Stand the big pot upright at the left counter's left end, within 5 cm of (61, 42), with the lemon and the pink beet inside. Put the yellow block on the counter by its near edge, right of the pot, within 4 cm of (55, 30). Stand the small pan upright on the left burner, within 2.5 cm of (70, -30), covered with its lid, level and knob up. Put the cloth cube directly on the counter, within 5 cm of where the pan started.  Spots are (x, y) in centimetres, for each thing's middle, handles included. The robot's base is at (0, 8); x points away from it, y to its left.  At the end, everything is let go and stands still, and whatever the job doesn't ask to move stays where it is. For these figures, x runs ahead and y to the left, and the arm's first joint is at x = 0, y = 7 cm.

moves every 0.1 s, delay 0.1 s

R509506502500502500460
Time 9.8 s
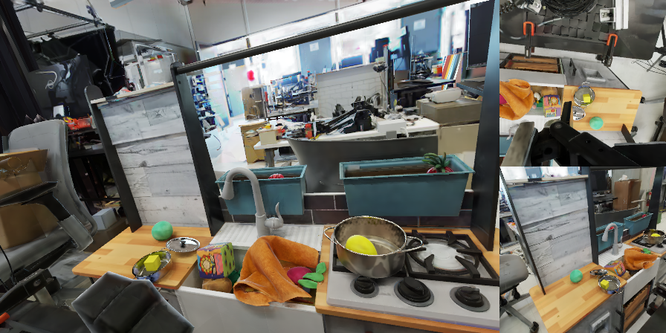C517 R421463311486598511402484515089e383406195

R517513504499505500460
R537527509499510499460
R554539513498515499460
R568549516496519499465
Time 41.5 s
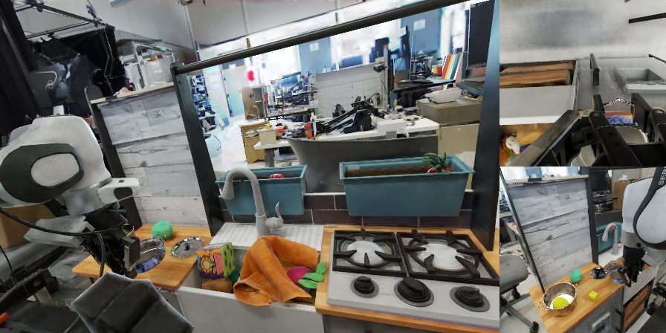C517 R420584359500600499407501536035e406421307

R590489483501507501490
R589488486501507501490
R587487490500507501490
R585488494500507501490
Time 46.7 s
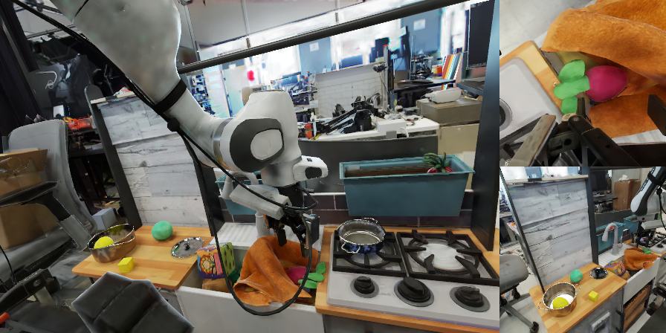C517 R510591368499600499435500576065e446451305

R502502501
R502501501
R502501501
R502501501
R502501501
R502501501
R503511503500498500500
R504521504500496500500
R505535504500495500500
R505548505501494499500
R505552505501495499500
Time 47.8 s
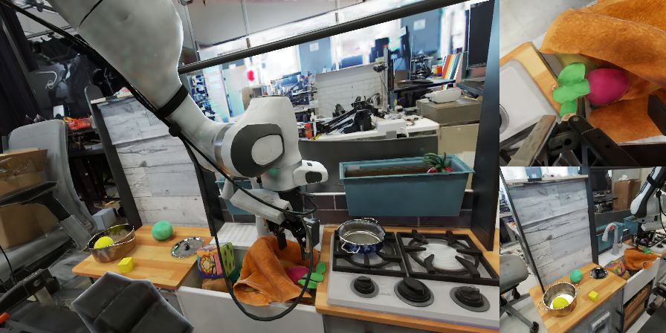C517 R510595367499600499434500575065e446454306

R505552505501496500500
R505541505501497500500
R506530507502497500500
R506518507502498500500
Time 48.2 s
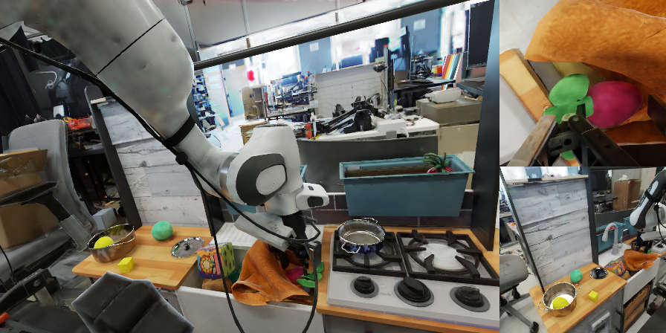C517 R510607367500600498432501574065e447464307

R505511506
R504506505
R503505504
R503505504
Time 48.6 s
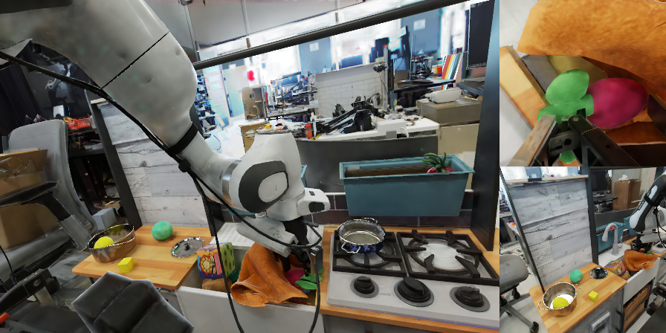C517 R511610367501600499432501574065e447467307

R503505503
R503505503501498501460
R502505501501498501460
R501503500500498500460
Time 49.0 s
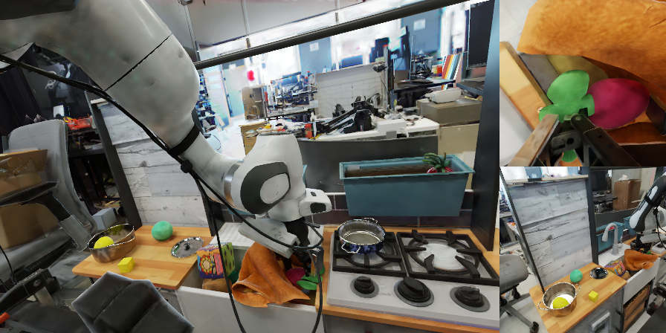C517 R511610368500600500432500573062e448468307

R500502500499499500460
R499501500499499500460
R499501499499500500460
R500496492
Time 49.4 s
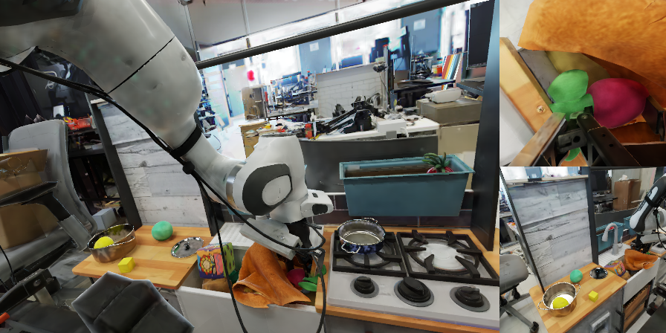C517 R512611368500600501431499572053e448469306

R501492484
R501485482
R501478480
R499462482
R496447486
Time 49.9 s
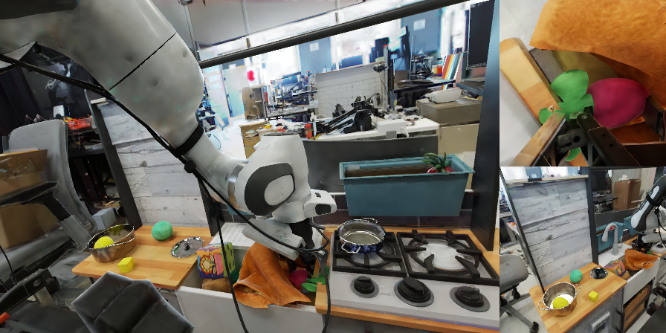C517 R513610366500600500431499573053e449467305

R496436488
R496431487
R492442485
R489454483
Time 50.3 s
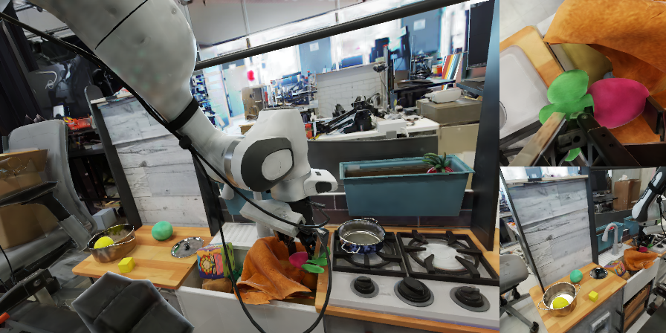C517 R515597368501600502431499573053e449457304

R487471482497500501490
R488482482497500501490
R489489484497500501490
R490490485
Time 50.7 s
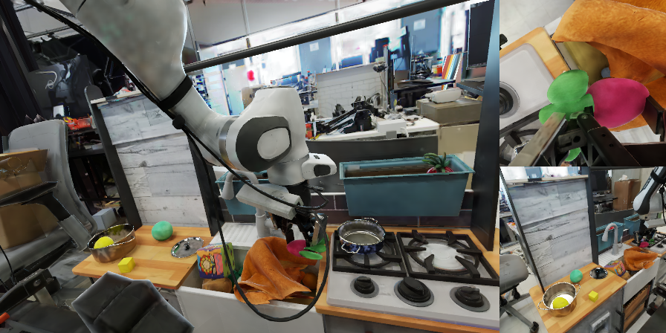C517 R514590367500600502431499573053e448450303

R491490487
R492489488
R493490489
R493493490
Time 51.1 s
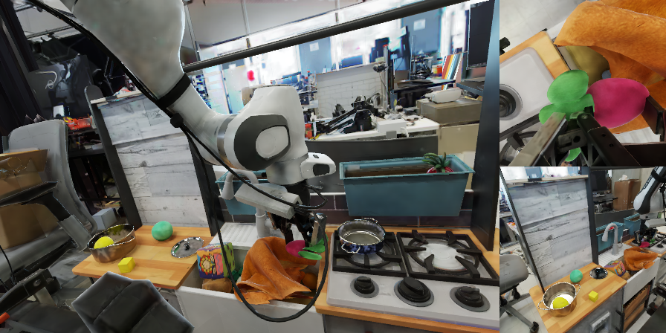C517 R514589366500600502431499573053e448449303

R493498491
R494502493
R497504496
R500504499
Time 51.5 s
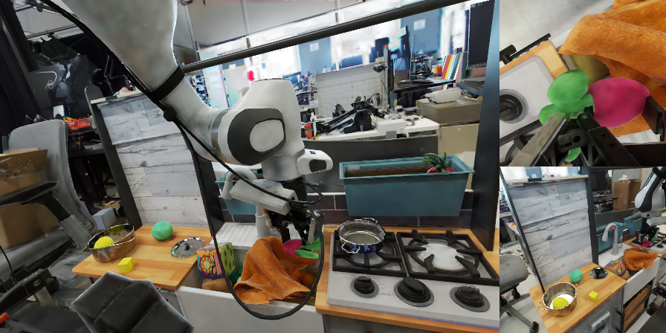C517 R512586363500600500431500572053e446445303

R502503502
R503502503
R503501503
R503501503
R503501504
R503501504
R502502503
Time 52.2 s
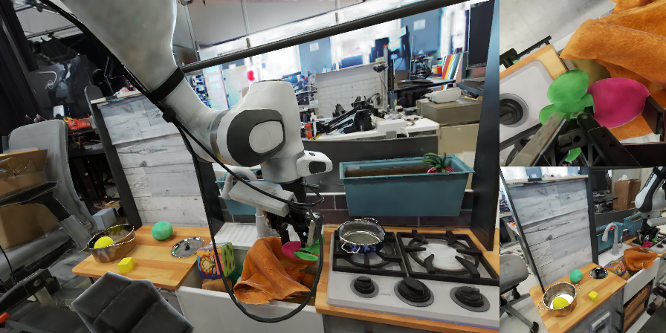C517 R511587363499600499431500572052e446445303

R501503502
R501503501
R501503501
R492498505
R482492508
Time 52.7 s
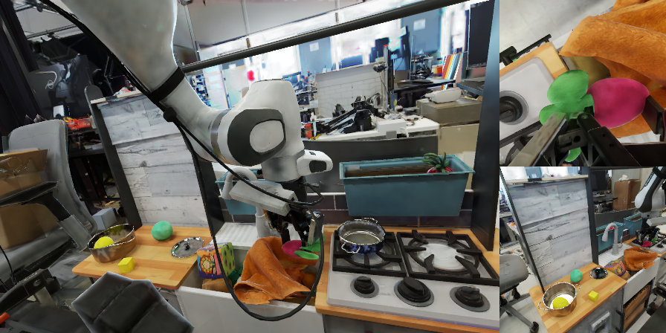C517 R512587363500600500431500572052e446445303

R462481517500502500490
R444470523500504500490
R426462527500506500490
R415457527500507500490
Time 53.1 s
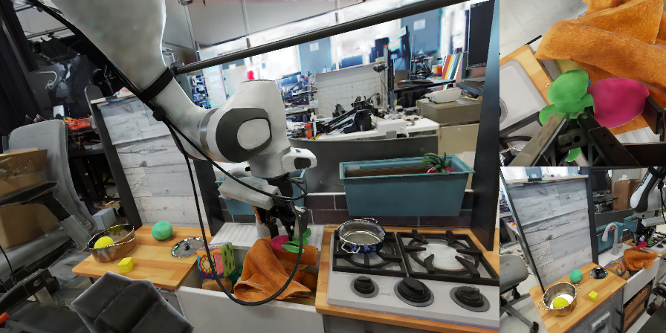C517 R503585370500600500431500573052e441443305

R410460525500507500490
R409465522500507500490
R410474521500508500490
R411481520500508500490
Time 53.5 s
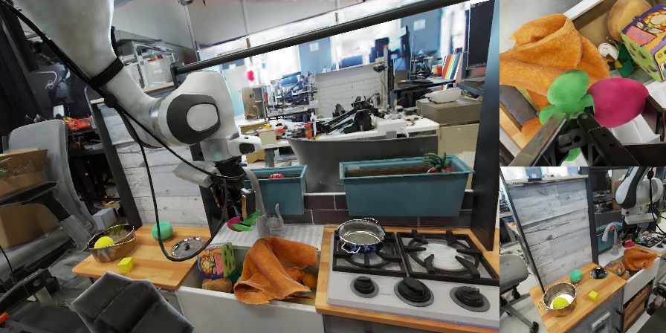C517 R481576381500600500434500575052e430435309

R412488522500508500490
R413492523500508500490
R415494525501508500490
R416494526501508500490
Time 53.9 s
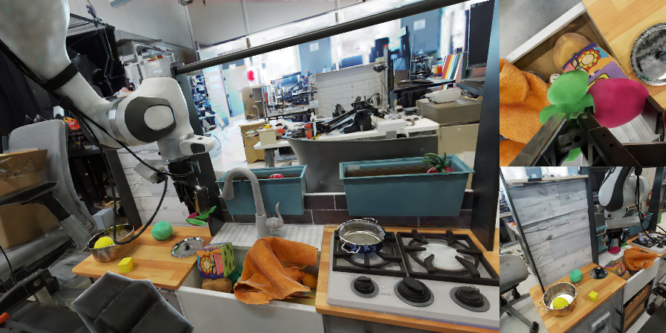C517 R454573392500600499438500578052e416431312

R417495528501508500490
R418495530501508500490
R418497533500508500490
R418500535499508500490
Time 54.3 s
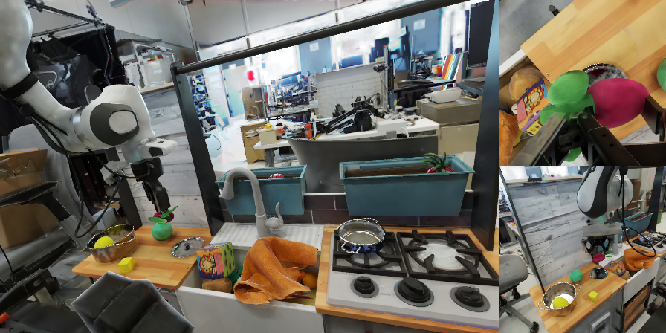C517 R424572402500600500442500581052e403432315

R418503536499508500490
R419504538499508500490
R424506537500508500490
R429507536500507500490
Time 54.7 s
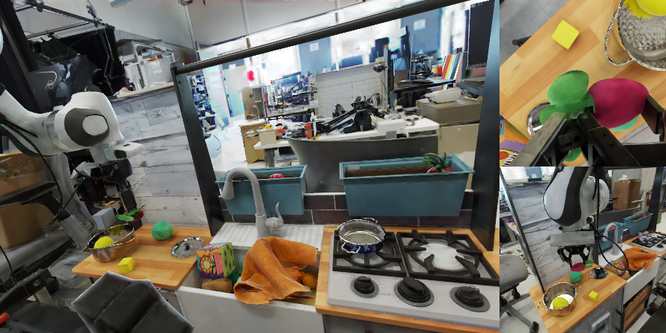C517 R398571413500600500446500584052e391437317

R446520529500506500490
R461532524499505500490
R480550516499504500490
R493563510499504500490
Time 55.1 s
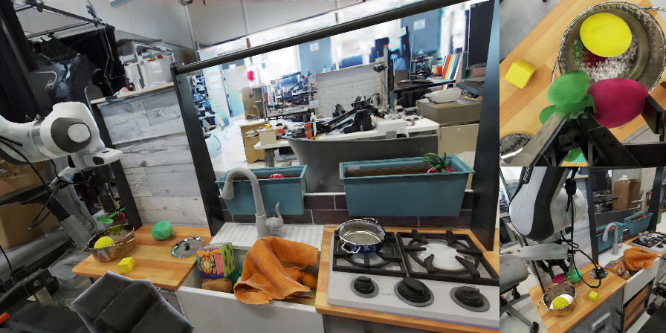C517 R380576420500600500449500586052e383446320

R500561506500503501490
R501553504500503501490
R500536504502503502490
R499523503502503502490
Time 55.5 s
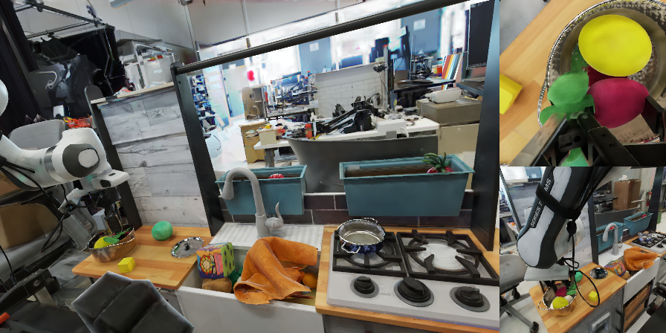C517 R380591420502600498450503586052e382459323

R498510504502503502490
R497503504502503502490
R497499505502503502490
R498499504502503502490
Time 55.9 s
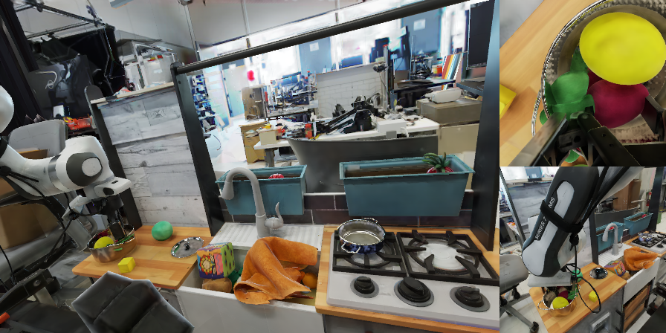C517 R380597419502600498450503586052e383464323

R498500503502503502490
R498500503501503502490
R498501502501503502490
R499501501
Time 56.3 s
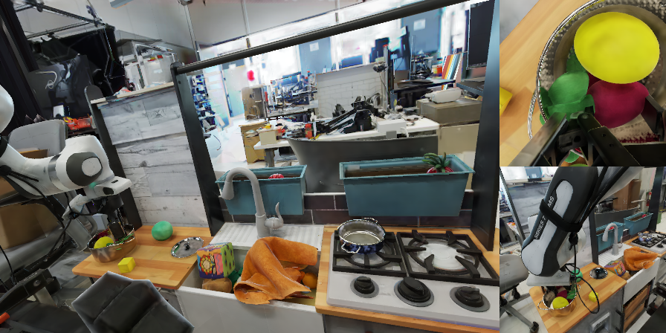C517 R380597420501600499451501587052e383464323

hold
hold
hold
hold
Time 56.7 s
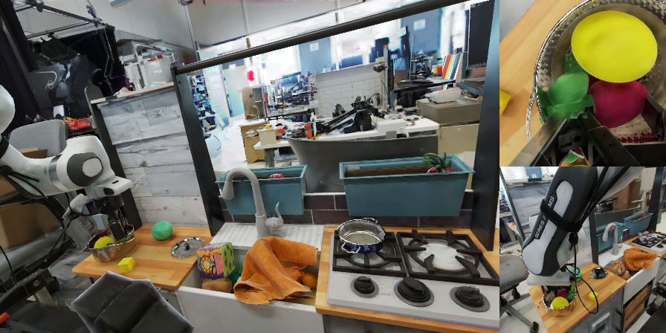C517 R380597420500600500452500588052e383464323

hold
R500499499500499500514
R500499500500499500509
R500499499500499500509
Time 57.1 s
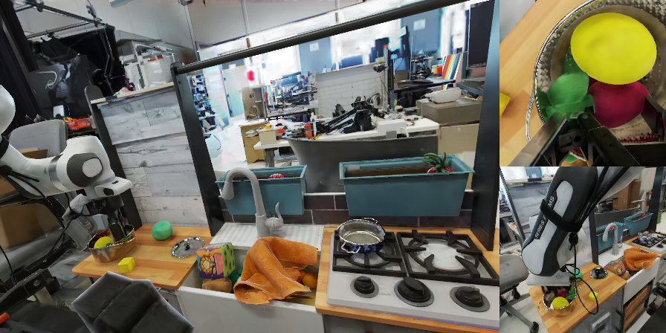C517 R380597420500600500452500588055e383464323

hold
R501489497
R501479494
R503463493
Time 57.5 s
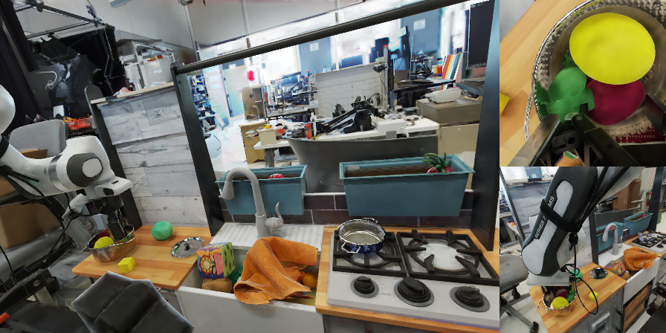C517 R380597421500600500452500588060e383463323

R505448491
R518451487500494498500
R531459481500488497500
R555476473502479495475
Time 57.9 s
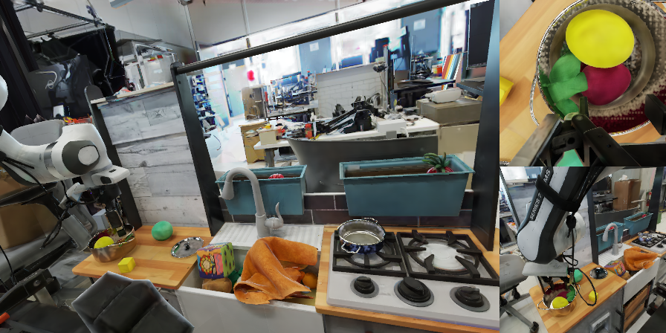C517 R381587422499600503451497587060e384456322

R573488468503473493475
R585496464504470492478
R588497462505468492489
R585496462505467493500
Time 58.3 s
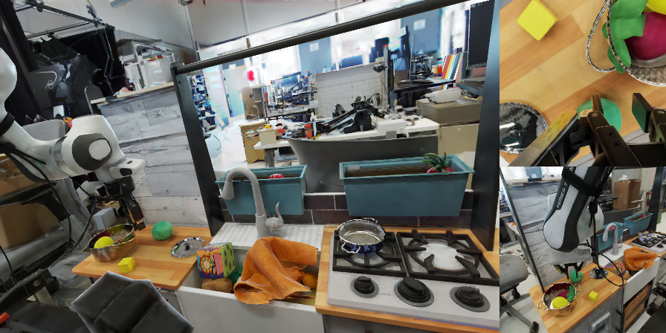C517 R402585418505600508432497574036e391447321

R582494463505467493500
R571499467504469494500
R561504472504472495500
R538508480502480497500
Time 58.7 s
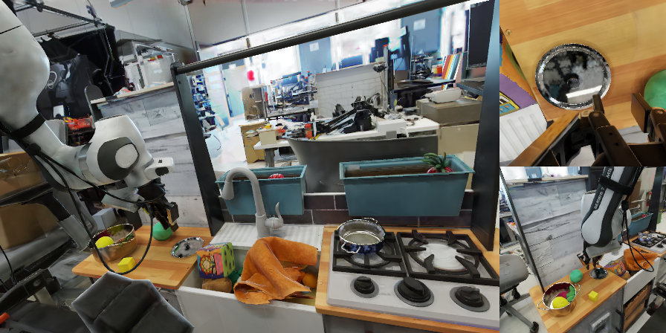C517 R428587410508598517414498551035e404444320

R519511487501487498500
R504508493500492499500
R496505498500494499500
R495503499500496499500
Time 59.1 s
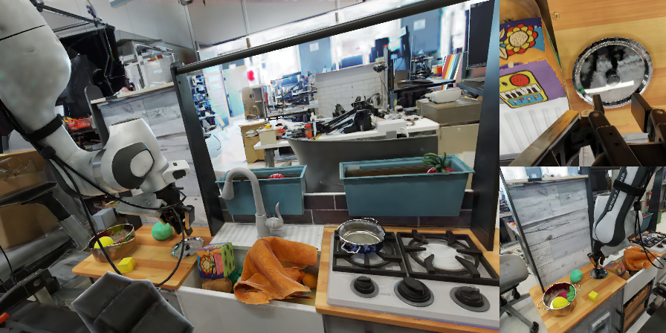C517 R436590406507598519409499541035e412444319

R498501499500496498500
R501501498499497498500
R502501497499497498500
R502501497499497498500
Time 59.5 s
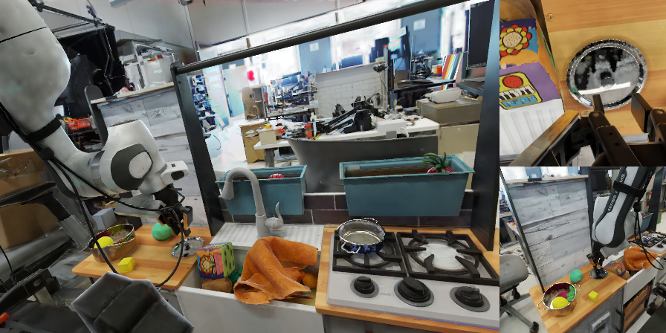C517 R435590406507598519408498540035e412444319

R502501497
R502500498
hold
hold
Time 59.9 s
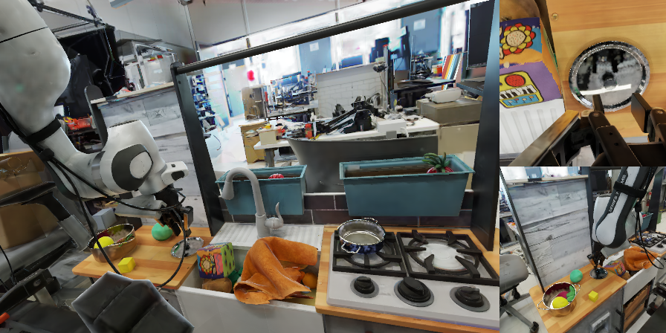C517 R435590406507598519407500538035e412444319

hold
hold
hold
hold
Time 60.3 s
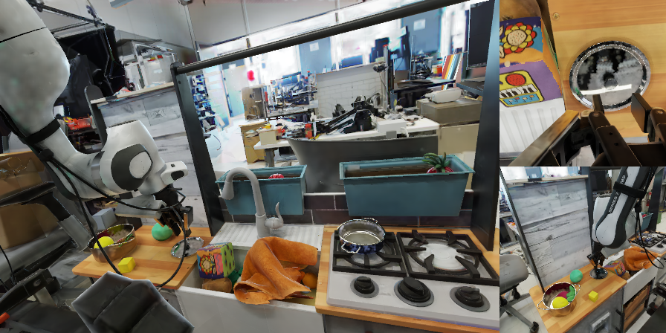C517 R435590406508598519407500537035e412445319

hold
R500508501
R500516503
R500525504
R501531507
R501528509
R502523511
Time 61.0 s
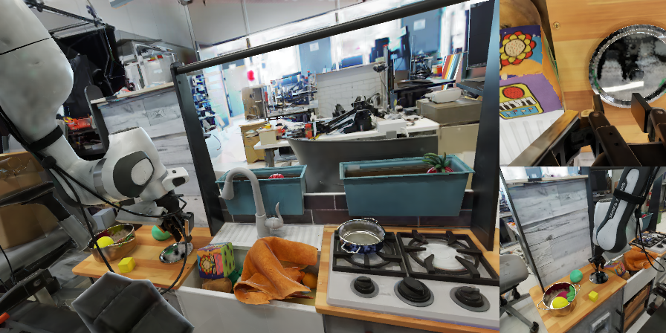C517 R435595404508598517407501537035e412448320

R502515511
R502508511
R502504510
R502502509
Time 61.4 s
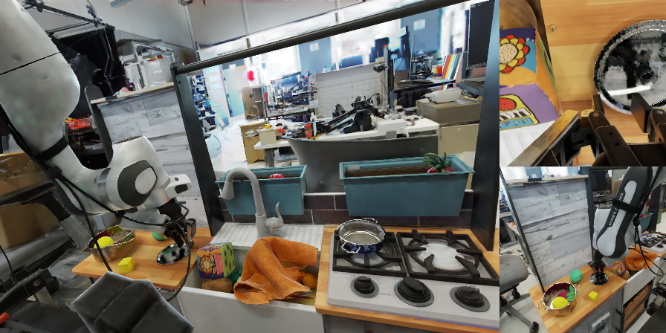C517 R435600405508598518407501537035e412452321

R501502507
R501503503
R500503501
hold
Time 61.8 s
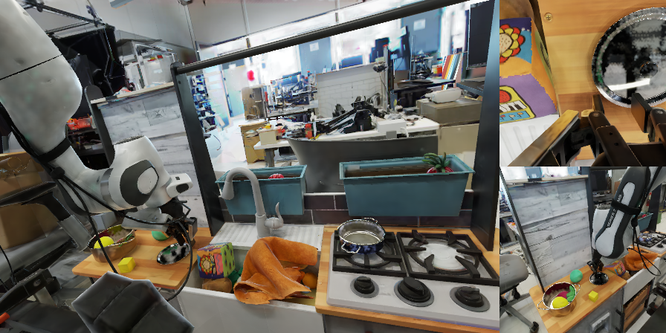C517 R435600407508598519407501537035e412453321

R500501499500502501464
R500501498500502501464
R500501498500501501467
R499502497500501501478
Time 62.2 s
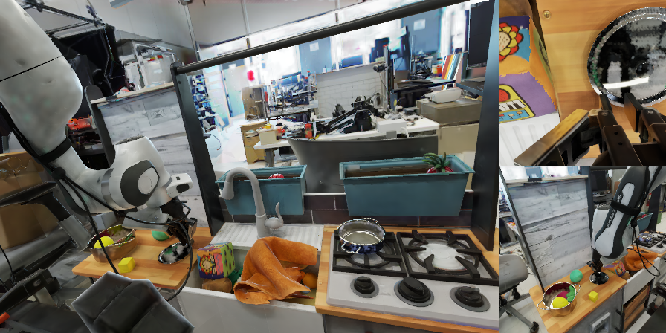C517 R436600408508598519407500538017e412454321

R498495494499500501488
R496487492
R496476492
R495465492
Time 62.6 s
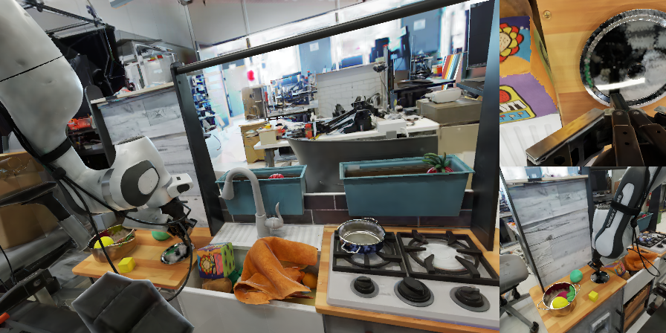C517 R436600408508598519408500538000e412453321

R495462493
R495462492
R495470490
R494479489
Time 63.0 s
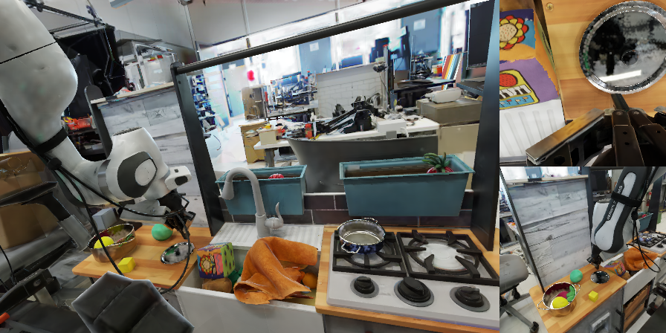C517 R436594409508598521408500538000e412449320

R494485489
R494488490
R495488491
R495488493
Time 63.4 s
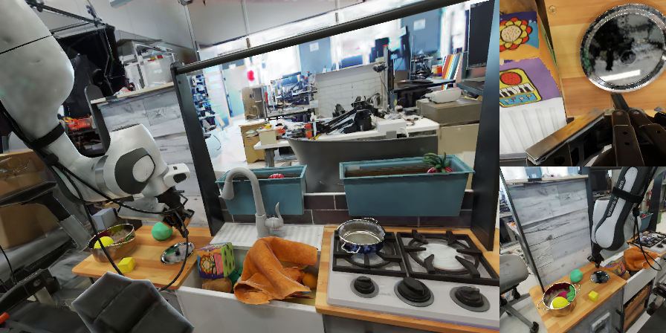C517 R436592408508598520408500538000e412447320

R495488494
R496490495
R498494497
R499498498
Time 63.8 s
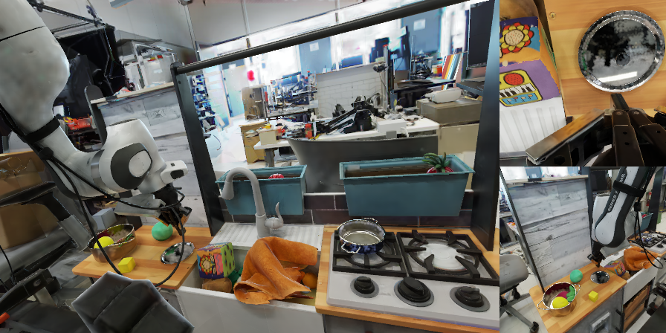C517 R435590406507598519408499538000e412444319

hold
R501503501
R501503502
R501503503
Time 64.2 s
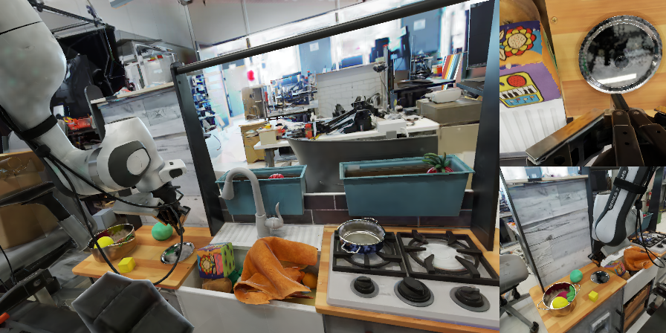C517 R434588405507598518408500538000e412442318

R501503503
R501503503
R501503503
R501503503
R501503503
R494502496501500499536
R487501490502500499536
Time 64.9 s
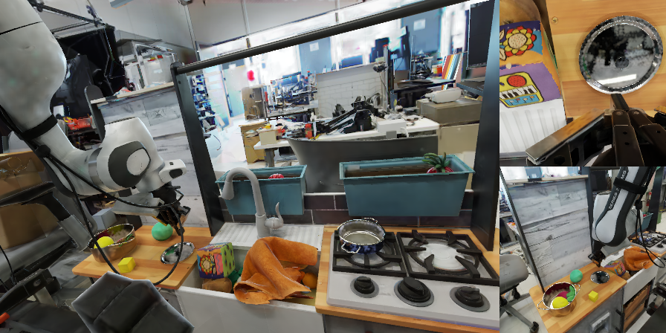C517 R434589405507598518407500538000e412442318

R483503487502500499533
R483504484502501499523
R489501487501502499514
R495498491
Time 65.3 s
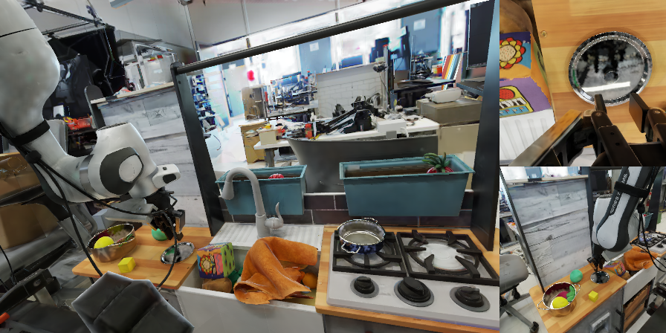C517 R430590403507598519407500536031e409443319

R500495495501503499500
R502494496502503499500
R502494496502503500500
R500494496
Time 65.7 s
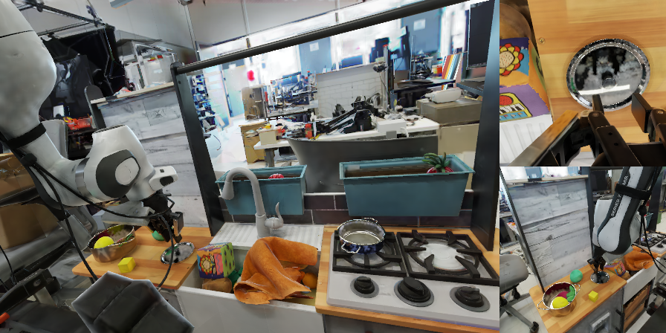C517 R429591402508598519407500536036e408442319

R499495496
R499495498
R499496499
R499498499
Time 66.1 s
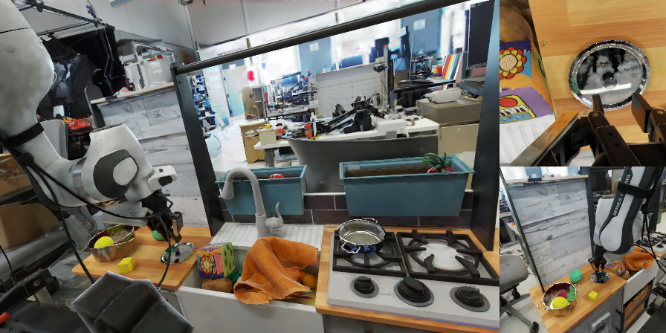C517 R429590401508598520408500538036e408441319

hold
hold
R499502501
R499502501
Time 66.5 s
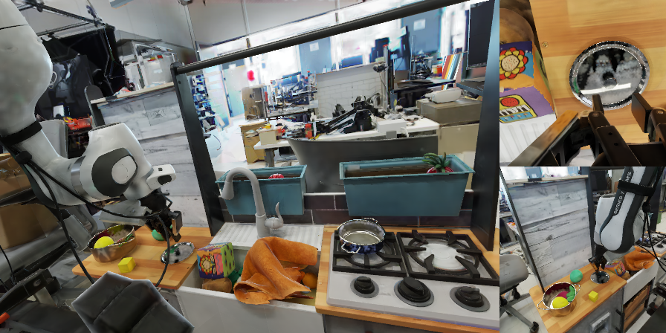C517 R429590400508598520408499538036e408441318

R499502502
R500502502
R500502502
R500502502
R500502502
R501510502
R501518503
R502527504
R503533507
R503531508
R503526509
